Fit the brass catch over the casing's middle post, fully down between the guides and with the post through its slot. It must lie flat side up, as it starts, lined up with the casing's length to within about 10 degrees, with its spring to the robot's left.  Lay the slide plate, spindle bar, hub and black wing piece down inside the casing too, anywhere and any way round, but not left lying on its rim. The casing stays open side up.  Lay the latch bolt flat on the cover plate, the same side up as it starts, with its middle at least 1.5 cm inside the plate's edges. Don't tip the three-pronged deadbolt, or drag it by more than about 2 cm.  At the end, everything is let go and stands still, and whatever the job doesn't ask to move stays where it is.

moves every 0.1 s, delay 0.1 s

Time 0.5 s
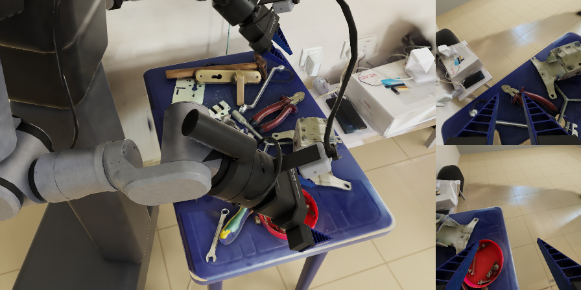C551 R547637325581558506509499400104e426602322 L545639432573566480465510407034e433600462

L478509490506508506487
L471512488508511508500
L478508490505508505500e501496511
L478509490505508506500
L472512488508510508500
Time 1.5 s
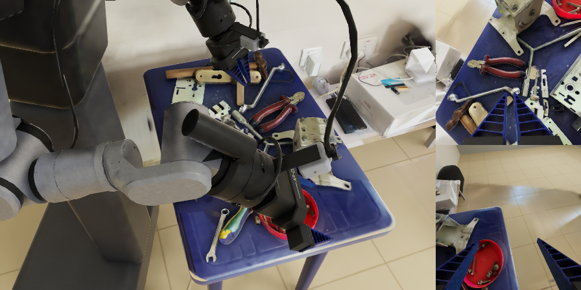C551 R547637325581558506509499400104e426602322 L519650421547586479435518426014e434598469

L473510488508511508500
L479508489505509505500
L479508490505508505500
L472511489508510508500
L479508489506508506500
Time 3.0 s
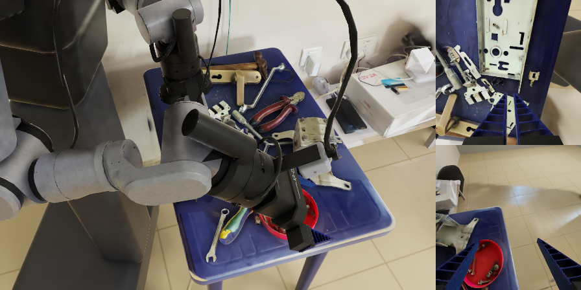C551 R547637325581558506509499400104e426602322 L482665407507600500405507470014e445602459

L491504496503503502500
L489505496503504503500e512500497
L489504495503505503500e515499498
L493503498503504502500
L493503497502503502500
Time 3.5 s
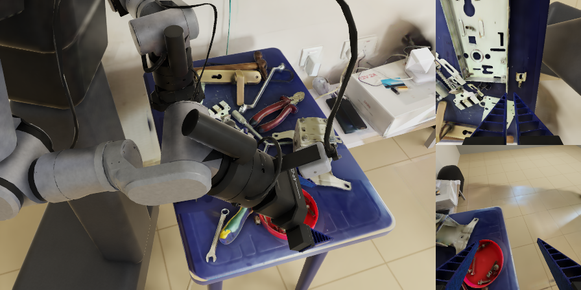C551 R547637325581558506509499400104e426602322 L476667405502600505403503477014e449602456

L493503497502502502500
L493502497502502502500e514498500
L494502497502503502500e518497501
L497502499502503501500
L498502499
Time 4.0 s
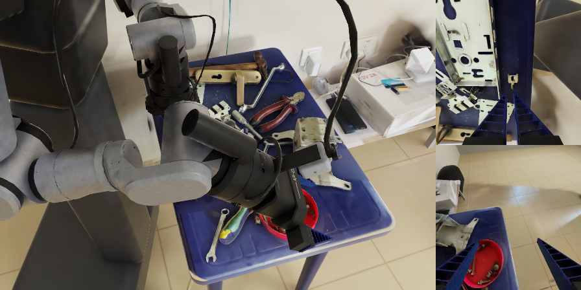C551 R547637325581558506509499400104e426602322 L473668403499600508402500481014e454602455

hold
hold
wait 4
L498503502501501500500
L496506504
L498512504
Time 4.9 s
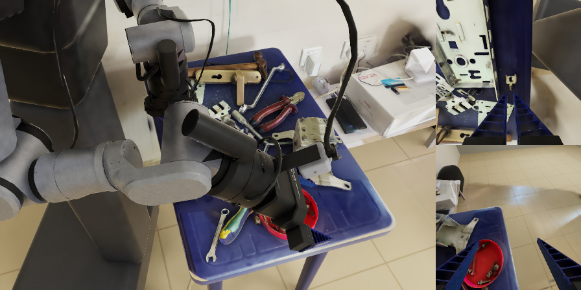C551 R547637325581558506509499400104e426602322 L472669403498600509402500482014e454602454

L499517503e510497504
L499514503e514496503
L502509503
L500505501501501500486
L500502501501501500486
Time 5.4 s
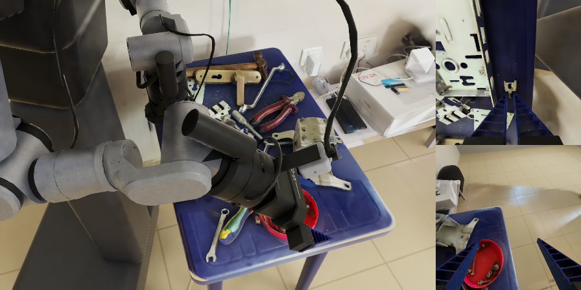C551 R547637325581558506509499400104e426602322 L472675404498600509402500482009e457601456

hold
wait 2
L501485501
L501471501
L502479498
L501494499e509497502
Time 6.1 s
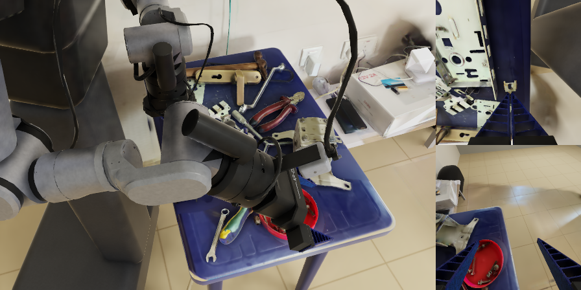C551 R547637325581558506509499400104e426602322 L471669404498599510401500483005e458601456

Le508497502
hold
hold
hold
L513500492
L525500483
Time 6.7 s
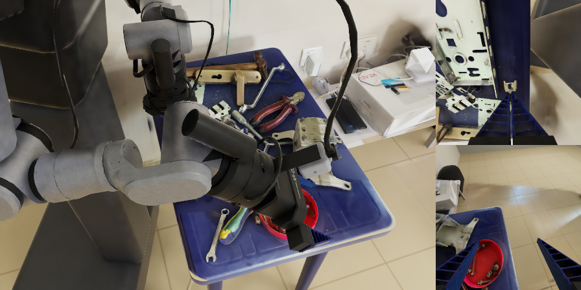C551 R547637325581558506509499400104e426602322 L472668404498599510401500483005e461600455

L528499482
L526500484e532489485
L529500482e536486484
L530499485
L522500486
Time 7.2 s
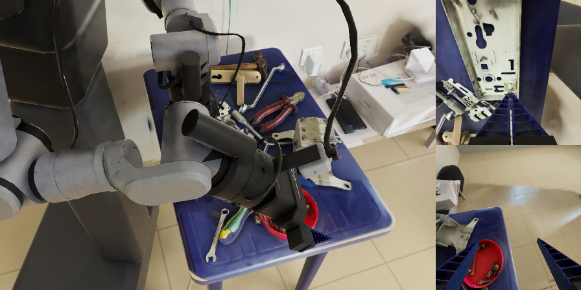C551 R547637325581558506509499400104e426602322 L486668394498600510401500483005e473596447

L519500489
L517500490e524485491
L513500492e525484493
L514499496
L509500496
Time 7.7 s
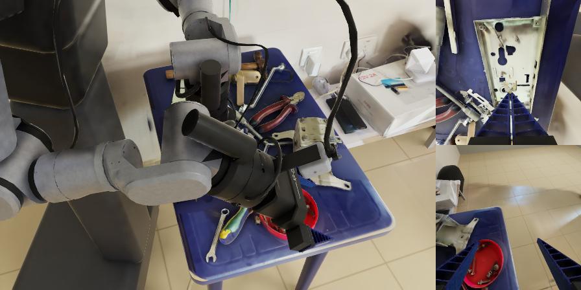C551 R547637325581558506509499400104e426602322 L494668389498600510401500483005e482591441

L506500496
L504502497e515488498
L503505498e516487498
L507506501
L503506500
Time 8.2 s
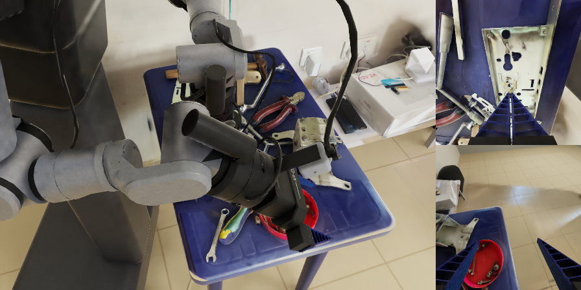C551 R547637325581558506509499400104e426602322 L497669387498600510401500483005e486587439

L501503499
Le505496499
Le505496499
L502500502
hold
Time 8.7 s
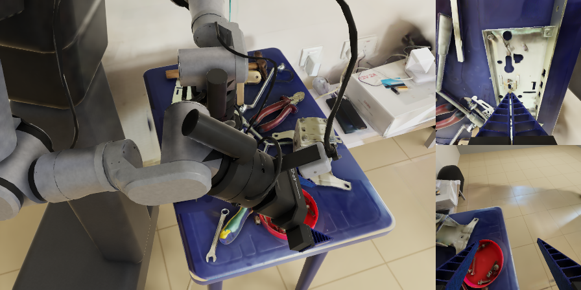C551 R547637325581558506509499400104e426602322 L497671387498600510401500483005e488586438

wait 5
L501501500
L501502501
L500502501
L500502501
L500502501e507493499
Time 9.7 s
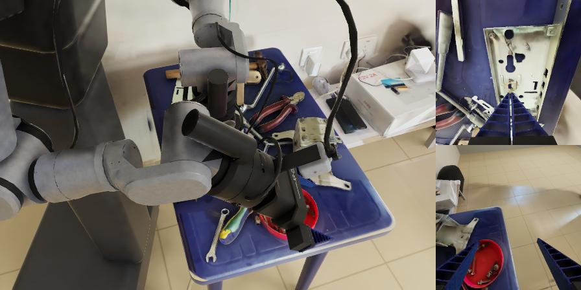C551 R547637325581558506509499400104e426602322 L497671387498600510401500483005e488586438

L500502501e508492499
L500500500
L500500500
hold
hold
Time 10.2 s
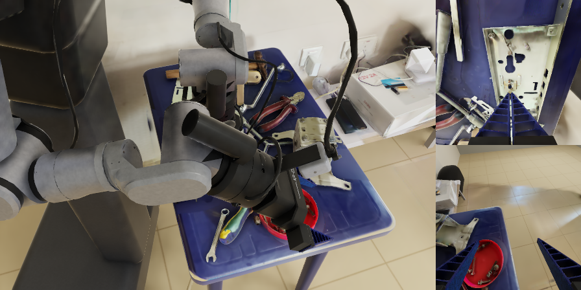C551 R547637325581558506509499400104e426602322 L497671387498599510401500483005e490584438

hold
L500502500
L501503500
L501504501
L500502501
L499503500e503497500
L500504500e503497500
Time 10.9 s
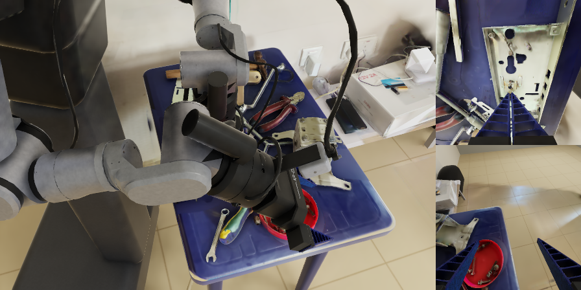C551 R547637325581558506509499400104e426602322 L497673387498600510401500483005e490584438

L502504502
L500500500
L500500500
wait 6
L500499499
L500499497
L500498497
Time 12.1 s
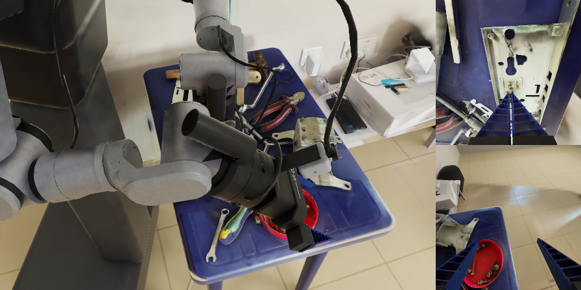C551 R547637325581558506509499400104e426602322 L497674387498599510401500483005e490584438

L500498497
L500500498
L501502499
L501503500
L500503500
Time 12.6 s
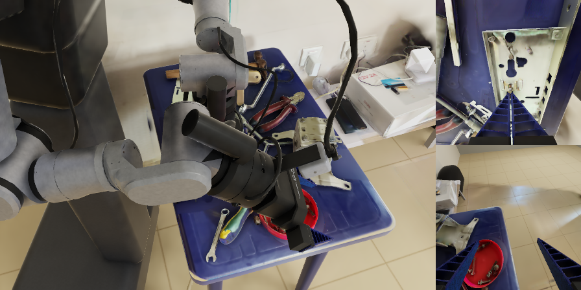C551 R547637325581558506509499400104e426602322 L497674386498599510401500483005e490584437

L499502500e503497499
Le504496499
hold
hold
hold
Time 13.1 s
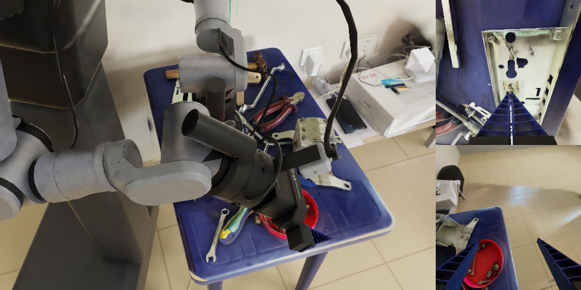C551 R547637325581558506509499400104e426602322 L497675386498600510401500483005e491583436

hold
hold
hold
L500500500500500500514
L500500500500500500507
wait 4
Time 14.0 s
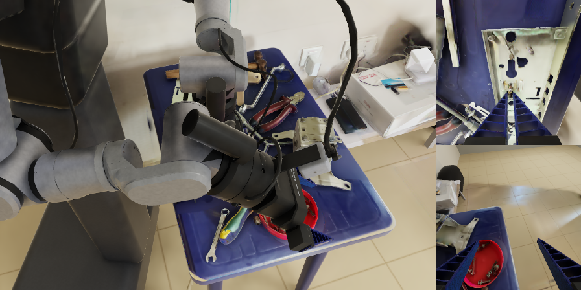C551 R547637325581558506509499400104e426602322 L497674386498599510401500483011e491583436

hold
L500489500
L500478500
L513482488494505500500
L525491479489510500500
L522496486491506499500
L521497487492505499500
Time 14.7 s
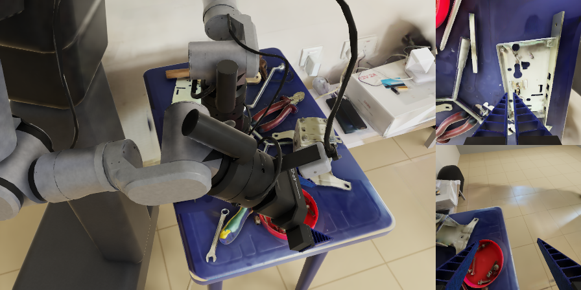C551 R547637325581558506509499400104e426602322 L503668382499600501400499491011e494580439

L521497483491508500500
L522496485491506499500
L513497492495503499500
L510498494497503500500
L510498491495504500500
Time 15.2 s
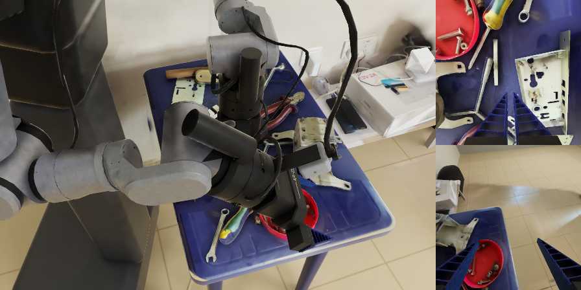C551 R547637325581558506509499400104e426602322 L511667376499599489400499502011e496578440

L511497491495503500500
L509498494497502500500
L508498495497502499500
L505499494497502500500
L506499495498502500500
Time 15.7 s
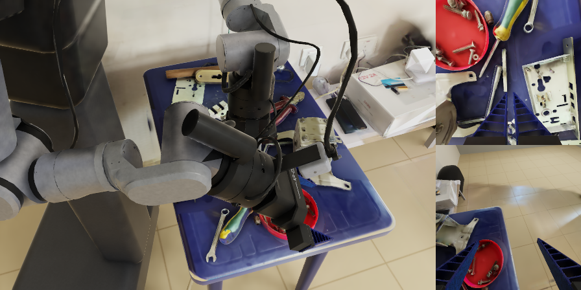C551 R547637325581558506509499400104e426602322 L516666372498598482400500508011e496577440

L506498495498502500500
L506498495497502500500
L504499497
hold
hold
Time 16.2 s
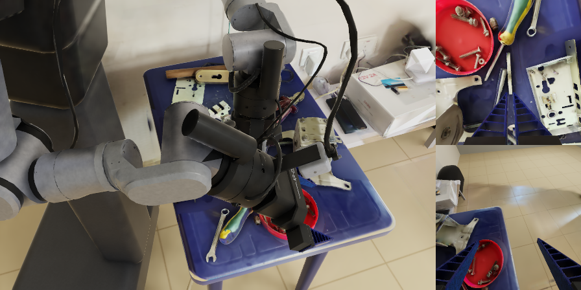C551 R547637325581558506509499400104e426602322 L518666371498598479401500511011e496577440

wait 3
L500508503500499500500
L500516506500498500500
L499520505
L498520502
L499515501
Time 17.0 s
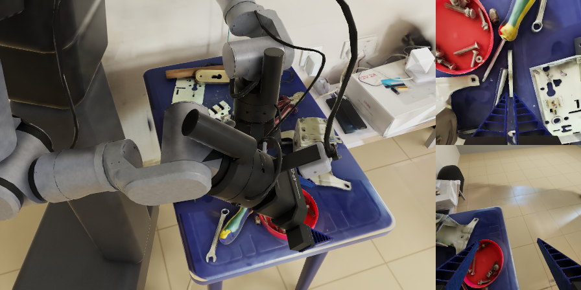C551 R547637325581558506509499400104e426602322 L519672372498598478400500509011e495579440

L499511502
L500505501500500500488
L499502501501500500488
L499501501501500500493
L499501501500500500494
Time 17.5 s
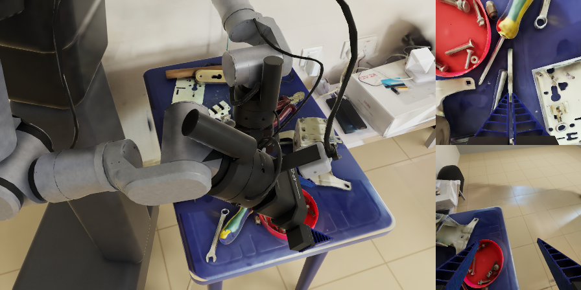C551 R547637325581558506509499400104e426602322 L518675372498598479400500508007e494580439

L500501501500500500494
L500487501
L500472501
L501478498
L501492497
hold
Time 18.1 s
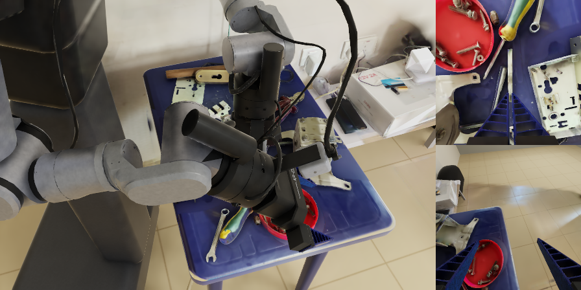C551 R547637325581558506509499400104e426602322 L518668372498598479400500509007e496578442

hold
L486499504500496500494
L471499508500492500494
L467500507500494501494
L468499506500494500494
L467499507500492500494
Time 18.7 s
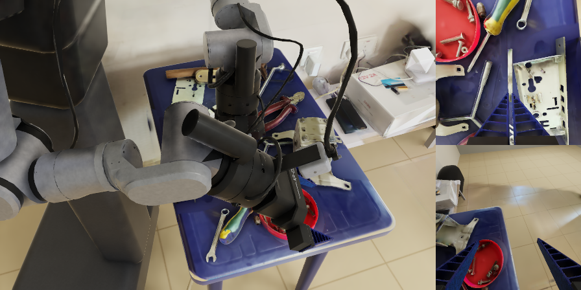C551 R547637325581558506509499400104e426602322 L509668375501598479400500498007e493580447

L468500507499494501494
L470499507499494500494
L471499507500493500494
L472499505500495501494
L481499504500496500494e487510507
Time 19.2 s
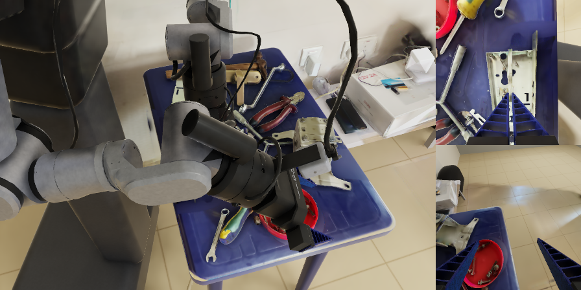C551 R547637325581558506509499400104e426602322 L494668379504598479401500484007e488585454

L486504503e488509505
L489507501
L493506501
L496506500
L499507499
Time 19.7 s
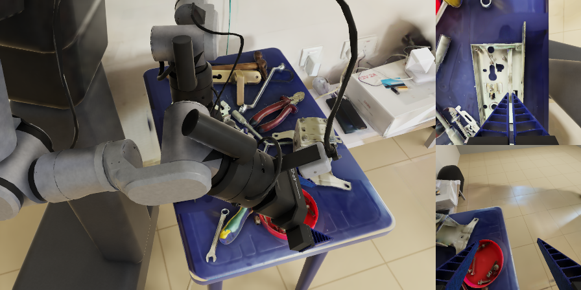C551 R547637325581558506509499400104e426602322 L488670381504598480402500481007e484588455

L499507500
L499506500
L499506499
L499507499
L499505500
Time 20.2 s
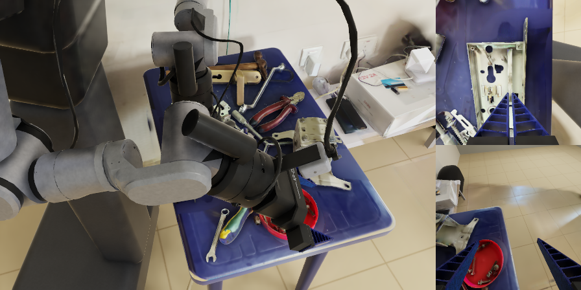C551 R547637325581558506509499400104e426602322 L488673381504598480402500481007e483589455

L499502500499500500514
L500500499499500500505
hold
hold
hold
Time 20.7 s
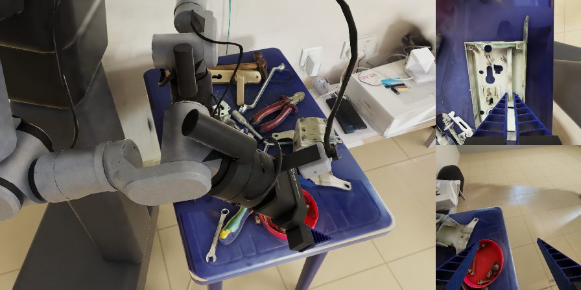C551 R547637325581558506509499400104e426602322 L488674381504598479402500481012e482589456

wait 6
L500489500
L500478500
L502483509501492500509
L501494519502484501509
L500499524503481502505
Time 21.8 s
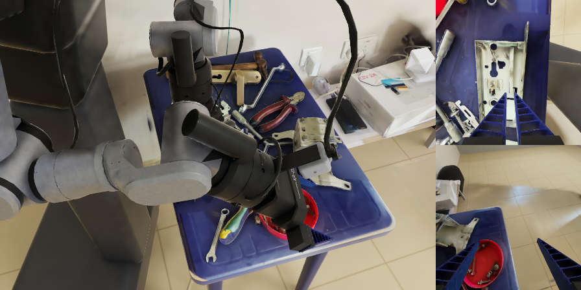C551 R547637325581558506509499400104e426602322 L488668383505598480404500473017e483588458

L500498523502481502500
L500498523502481502500
L500498524503481502500
L500498524502481501500
L500498524502481501500e483504514
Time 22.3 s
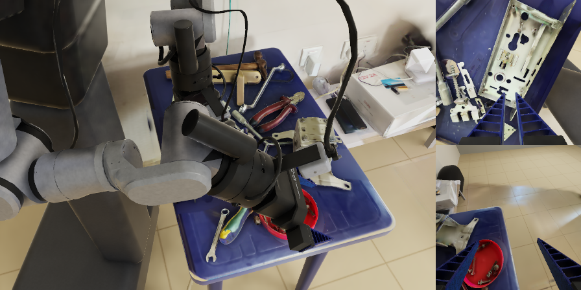C551 R547637325581558506509499400104e426602322 L488667396508599487420498440020e477589465

L499499522502483502500e485504511
L500499518502485501500
L501499515502488501500
L500499508501494501500
L500500507501495500500
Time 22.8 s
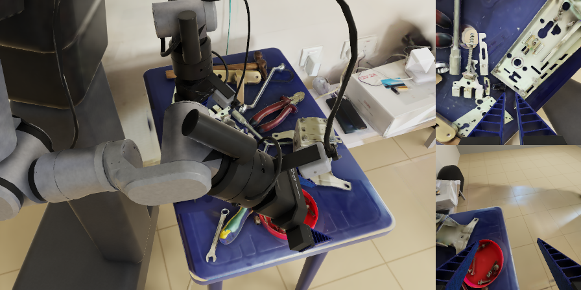C551 R547637325581558506509499400104e426602322 L488666405508599492438499422020e472590471

L499500508501493501500
L500500509501493501500
L500499508501494500500
L500500508501494500500
L500500508501494501500e502496506
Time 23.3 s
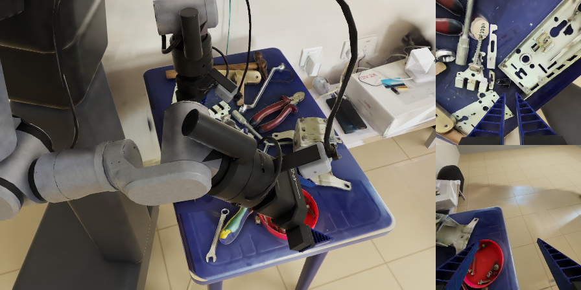C551 R547637325581558506509499400104e426602322 L488666408508600494447500415020e470590472

L500500507501496500500e504495505
L501499503
hold
hold
hold
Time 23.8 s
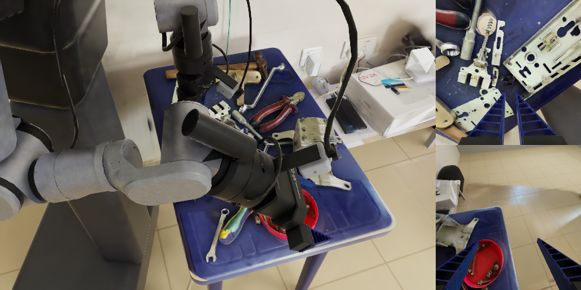C551 R547637325581558506509499400104e426602322 L488666410508600495451500413020e470589474

hold
L500508501
L500516501500498500500
L498520501
L498520501
L498515501
L498510501
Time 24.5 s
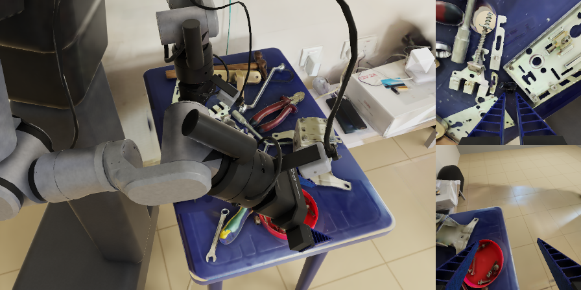C551 R547637325581558506509499400104e426602322 L489673410509600496452500412020e469590473

L498505500500501501480
L499502500500501501480
L499501500500500500487
L499501500500499500487
L499501500500500500487
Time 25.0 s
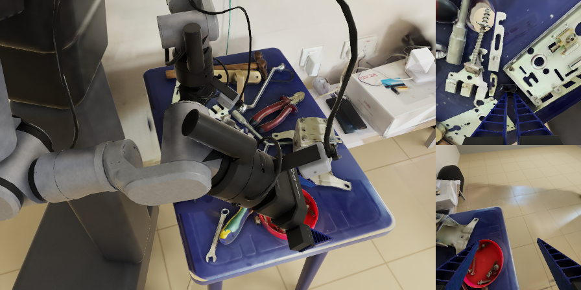C551 R547637325581558506509499400104e426602322 L489675410508600496452500412014e469590473

L498487500
L499472500
L503479499
L504493498
hold
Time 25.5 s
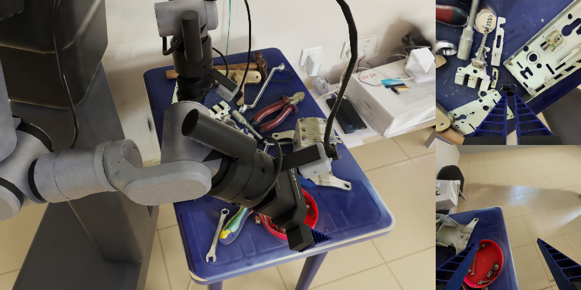C551 R547637325581558506509499400104e426602322 L488668410508600495451500413014e470589473

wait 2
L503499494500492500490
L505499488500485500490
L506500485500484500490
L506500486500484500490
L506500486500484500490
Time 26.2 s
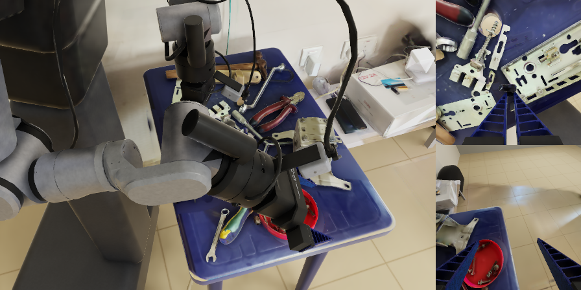C551 R547637325581558506509499400104e426602322 L490668405509600497470500405014e470592468

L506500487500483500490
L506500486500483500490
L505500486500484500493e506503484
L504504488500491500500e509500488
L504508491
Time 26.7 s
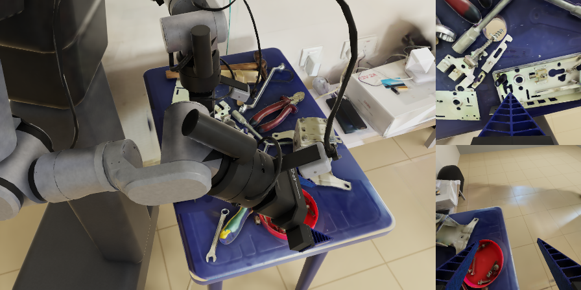C551 R547637325581558506509499400104e426602322 L493668398509600500499500400000e470595460

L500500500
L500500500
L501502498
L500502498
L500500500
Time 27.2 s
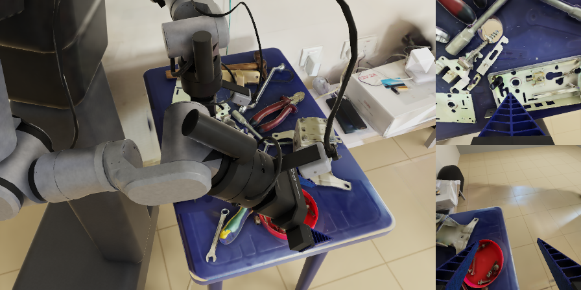C551 R547637325581558506509499400104e426602322 L493669397509600500500500400000e471595458

hold
L503498505500495500540
L506497510500490500540
L506497512500488500528
L505497510500489500509
L503498507500493500500e505496506
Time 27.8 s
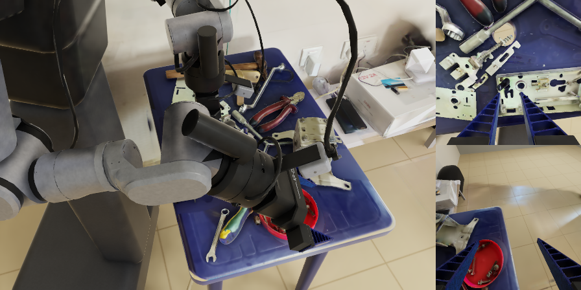C551 R547637325581558506509499400104e426602322 L495668400509600501513500401038e470595460

L501501506e507494508
L500503506
L499503504
L499504501
L499506500
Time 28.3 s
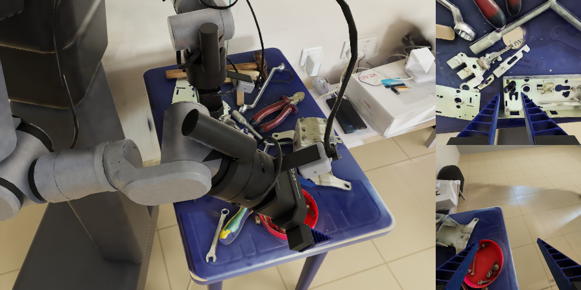C551 R547637325581558506509499400104e426602322 L496669403509600501518500402039e471594463

L499508501
L499506500e505497501
L499503500e505497501
hold
hold
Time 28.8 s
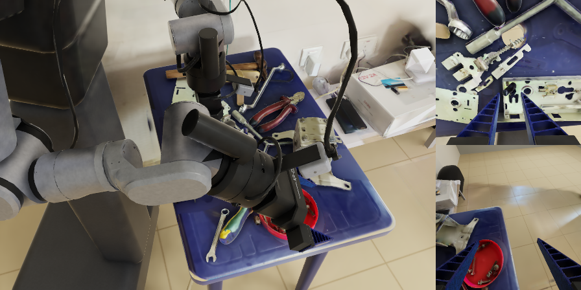C551 R547637325581558506509499400104e426602322 L495671402509600501518500402039e472593463

hold
L500501498
L501501494
L501500492
L501500493
L500500495
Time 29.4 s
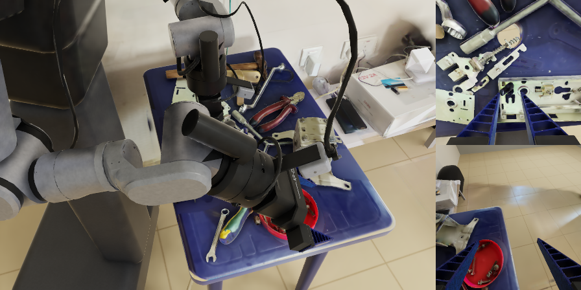C551 R547637325581558506509499400104e426602322 L496672400509600501517500402039e473594461

L501500495
L501500494e508497495
L501500495e508496497
hold
hold
